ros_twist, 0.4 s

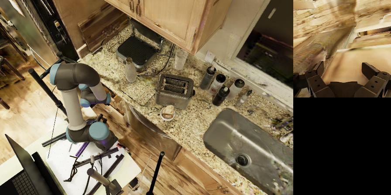R 247 258 -103, 26 -37 -89, 29 91 -29, 77. Camera -110 -497 1435, 35 30 -89, 65 -76 0

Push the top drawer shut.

twist: {linear: {x: 0.048, y: 0.001, z: -0.031}, angular: {x: -0.14, y: -0.13, z: -0.07}}
gripper: {position: 0.083}
